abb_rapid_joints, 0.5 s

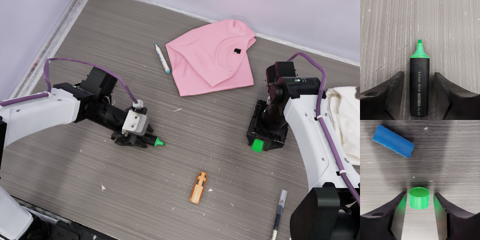R joints 20 140 120 -71 1 20, 409 -146 14, 0 -1 -100, -1 -100 1, 39. L joints -6 107 55 -25 57 75, 318 145 19, 3 -85 -52, -100 -3 -1, 42. Camera 148 -16 740, 32 12 -94, 34 -94 -1
T_ROB_R: MoveAbsJ [19.7,139.6,120.0,-70.5,0.8,20.4], vmax, fine, tool0;
T_ROB_R: g_MoveTo 39.3;
T_ROB_L: MoveAbsJ [-6.0,107.0,55.2,-24.7,57.1,75.0], vmax, fine, tool0;
T_ROB_L: g_MoveTo 42.3;

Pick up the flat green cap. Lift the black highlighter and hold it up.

T_ROB_R: MoveAbsJ [19.8,139.4,122.3,-73.0,0.8,20.6], vmax, fine, tool0;
T_ROB_R: g_MoveTo 0.0;
T_ROB_L: MoveAbsJ [-5.5,105.7,56.5,-28.4,57.0,76.7], vmax, fine, tool0;
T_ROB_L: g_MoveTo 0.0;
